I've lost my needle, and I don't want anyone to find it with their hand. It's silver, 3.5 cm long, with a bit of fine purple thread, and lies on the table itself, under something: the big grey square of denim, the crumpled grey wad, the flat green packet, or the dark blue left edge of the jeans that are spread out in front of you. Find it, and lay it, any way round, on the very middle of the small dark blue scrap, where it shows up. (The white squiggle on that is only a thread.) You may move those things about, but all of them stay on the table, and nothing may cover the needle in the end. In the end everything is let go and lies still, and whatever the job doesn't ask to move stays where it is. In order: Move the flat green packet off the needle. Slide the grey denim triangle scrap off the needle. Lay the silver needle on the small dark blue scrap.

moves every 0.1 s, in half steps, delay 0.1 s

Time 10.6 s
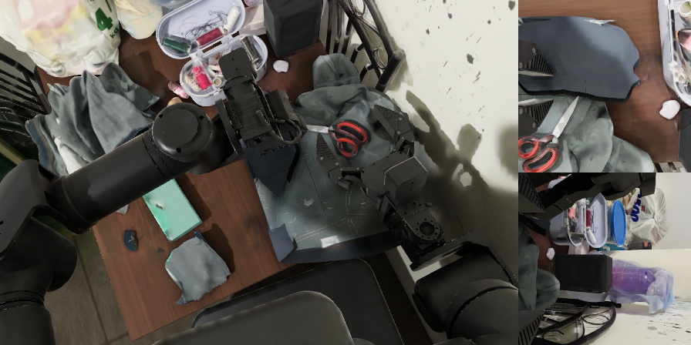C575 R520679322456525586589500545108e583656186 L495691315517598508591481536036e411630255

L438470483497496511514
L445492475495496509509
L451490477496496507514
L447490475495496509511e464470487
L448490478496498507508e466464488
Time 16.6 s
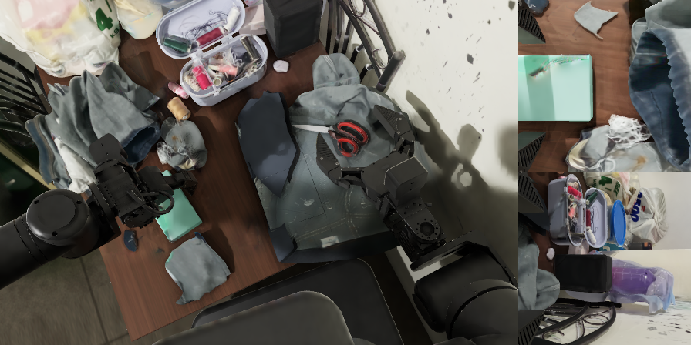C575 R520679322456525586589500545108e583656186 L433715286500600500582500557098e375620224

L500500500500500500468
L500498500500500500485
L500498500500500500489
L500498500500500500489
L500498500500500500489
L502462501500508500490
L504424501500514500490
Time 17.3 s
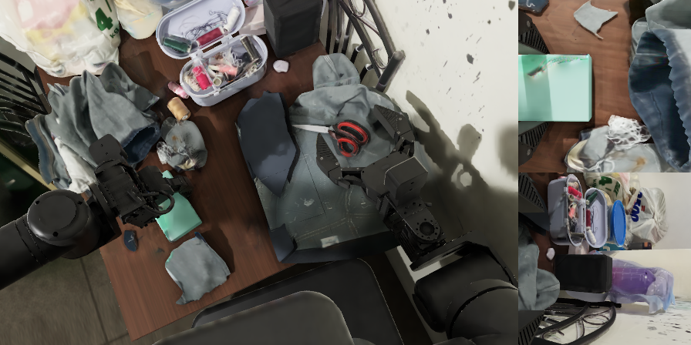C575 R520679322456525586589500545108e583656186 L433713284500600499583501555075e375619225

L527424514502516499490
L550446513502518499490
L569472508502518501490
L568486510502514501490
L561494506501512498490
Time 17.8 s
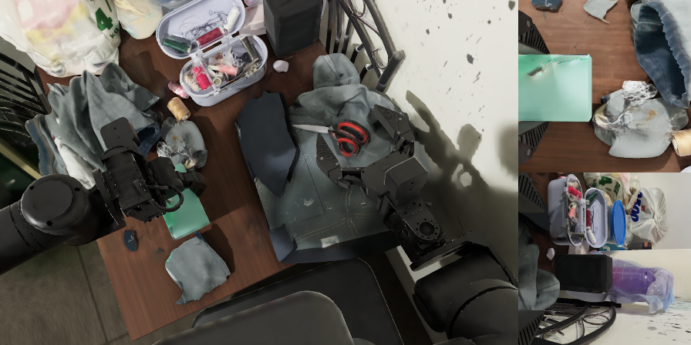C575 R520679322456525586589500545108e583656186 L445702286500600500590501543075e378615230

L534498504501506498490
L527498506500504500490
L530498505502504501490
L532496504502506501490
L527498502
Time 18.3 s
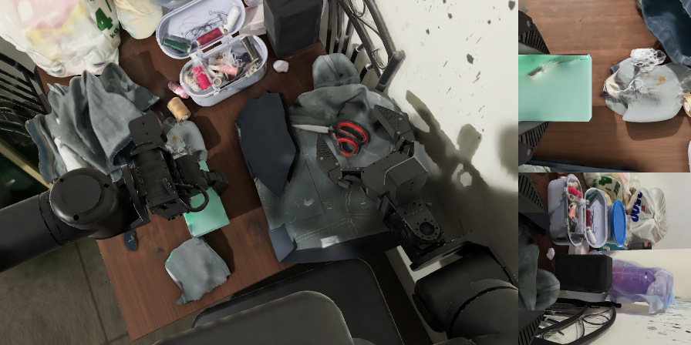C575 R520679322456525586589500545108e583656186 L453701287500600500592500539075e382616236

L522498504500504500490
L518498503
L515498505501502498490
L516498503501504498490e510486514
L516498503e512484516
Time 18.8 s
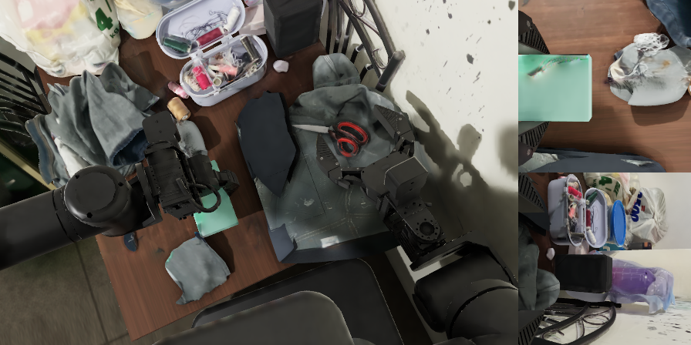C575 R520679322456525586589500545108e583656186 L457701287500600500593500536075e384616239

L509498505
L505498504
hold
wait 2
L508520502
L514540502500502500490
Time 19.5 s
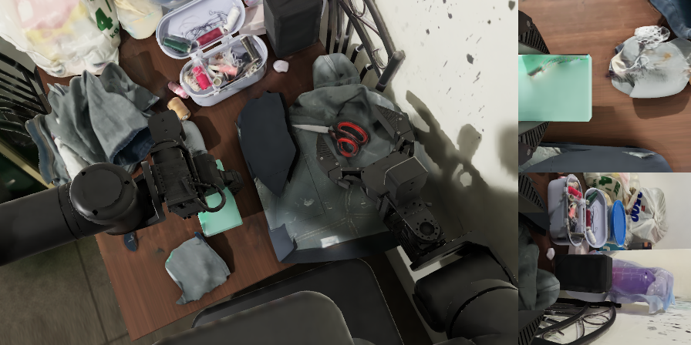C575 R520679322456525586589500545108e583656186 L460702288500600501594499535075e386615241

L514546496
L511536497
L509528499
L507520498
L504518499
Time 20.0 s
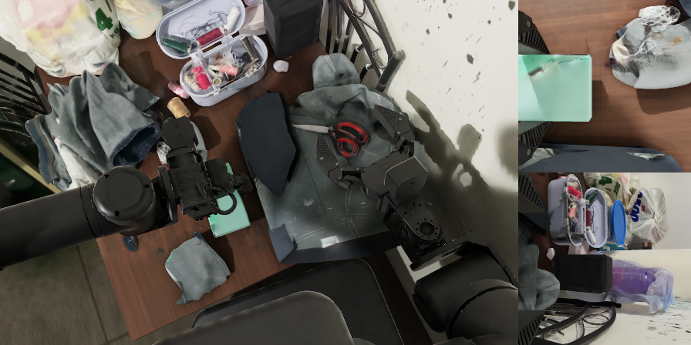C575 R520679322456525586589500545108e583656186 L462710288500600500594500534075e389619243

L502516501
L501516498500502500490
L502516499
L503518497
L502516499
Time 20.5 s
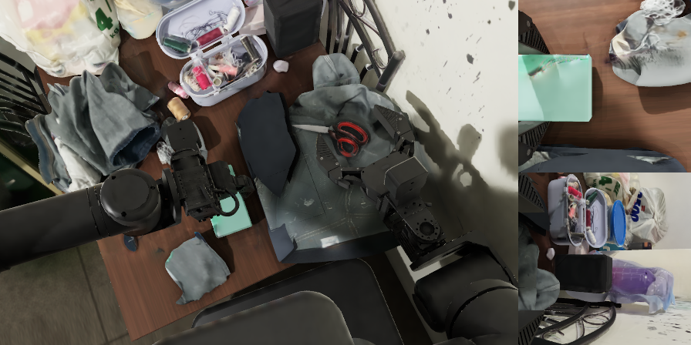C575 R520679322456525586589500545108e583656186 L463713288500600500594500534075e390620244

L501508498
hold
hold
hold
L501502498500502500514
L501502498500502500514
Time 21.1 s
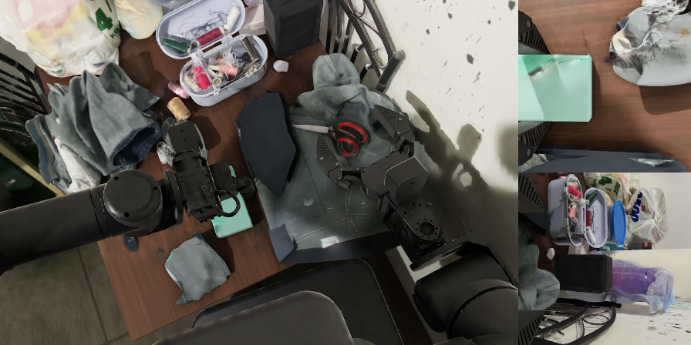C575 R520679322456525586589500545108e583656186 L463715288500600500594500533076e390621244

L500500500500500500512
L500500500500500500506
hold
hold
hold
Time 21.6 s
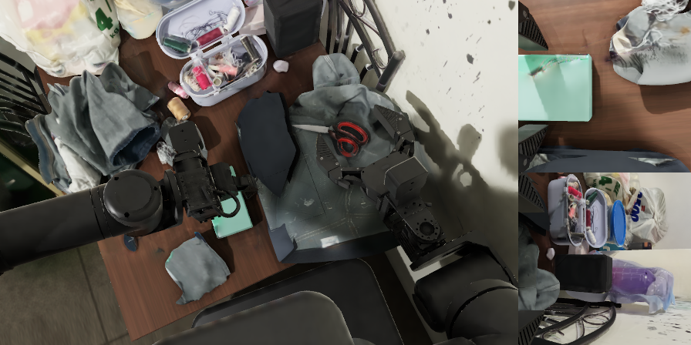C575 R520679322456525586589500545108e583656186 L463715288500600500594500533088e389620243

hold
L499464498500492500500
L499426496500484500500
L489428480502482499508
L477454458502484499508
L471484439500486500510
L471496437500488500507
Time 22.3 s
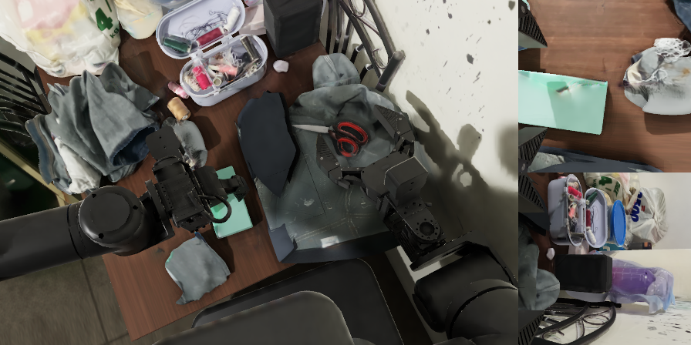C575 R520679322456525586589500545108e583656186 L458703280500600501588500547096e383618237

L474502440498490499500
L472502439498488499506
L471502439500488500500
L476504442498490499500
L488504463e488484484
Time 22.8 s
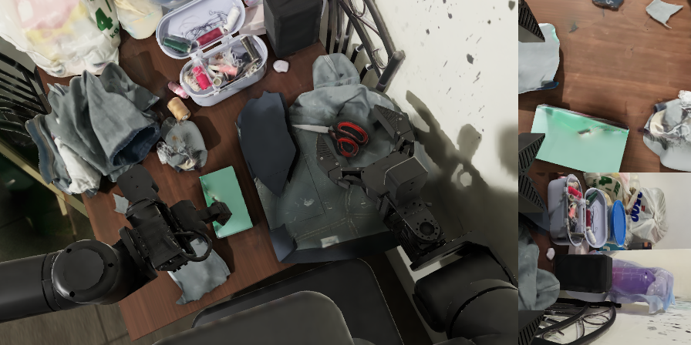C575 R520679322456525586589500545108e583656186 L451703266500600500583500556104e376618226

L488502471499496502500e492480491
L483498474501494502500
L485500473
L488500478500496500500
L491500483
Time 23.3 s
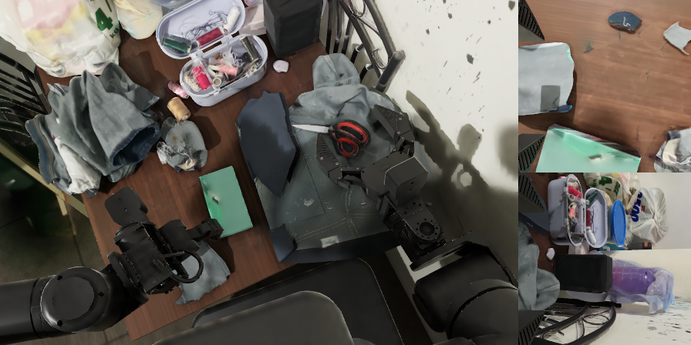C575 R520679322456525586589500545108e583656186 L448704259500600500580500560104e373616221

L492500485500496500500e495484494
L492500485e496482499
L491500487499498502500
L491500487
L494498492500498500500
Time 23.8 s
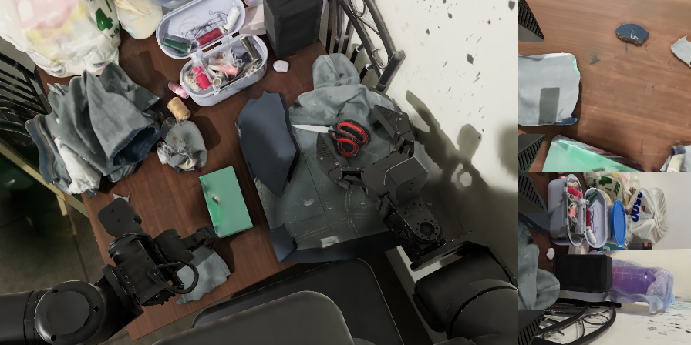C575 R520679322456525586589500545108e583656186 L446704255500600500579500561104e372615219

L497498497
hold
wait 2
L504510499500496500494
L511520497500494500494
L515526492498496499505
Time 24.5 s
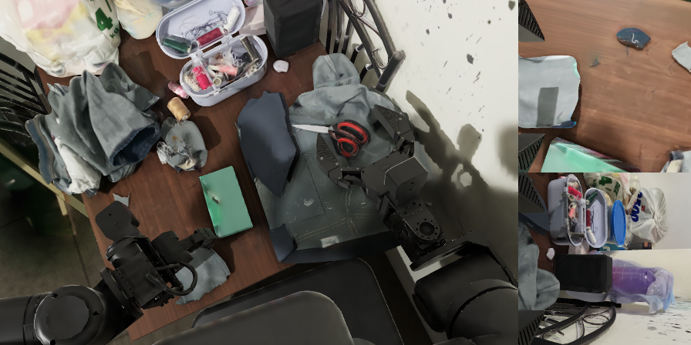C575 R520679322456525586589500545108e583656186 L447706255500600500577500564101e372616219

L512522493498496499507
L510518495500498500507
L507516496
L504516495e507496517
L501516498e507494517
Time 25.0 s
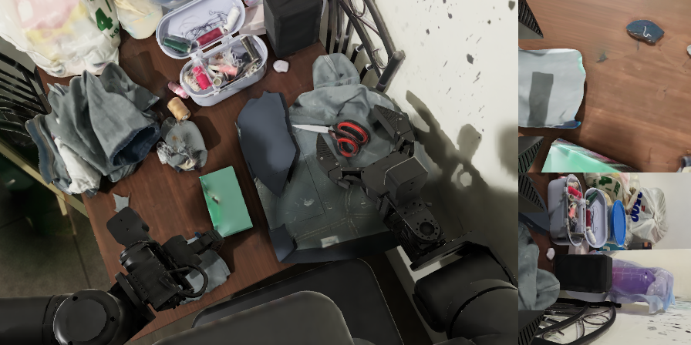C575 R520679322456525586589500545108e583656186 L449710254501600500576500565108e374619223

L498514501
L498512501
L500506500
hold
hold
